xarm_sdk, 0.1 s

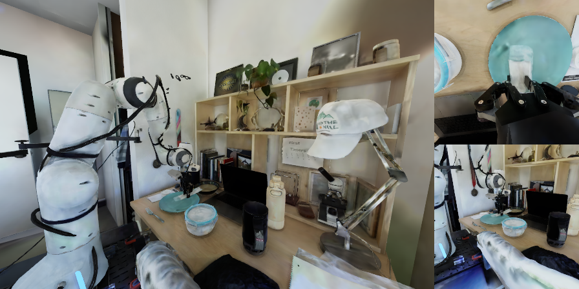R 482 213 70, 0 1 -100, -2 100 1, 42. Camera 89 -570 505, 64 76 -12, 77 -64 0
arm.set_servo_cartesian([481.8, 213.3, 69.5, 179.3, 0.1, -178.7])
arm.set_gripper_position(408)

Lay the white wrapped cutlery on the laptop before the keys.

arm.set_servo_cartesian([499.3, 184.7, 78.4, 180.1, 0.1, -188.8])
arm.set_gripper_position(21)
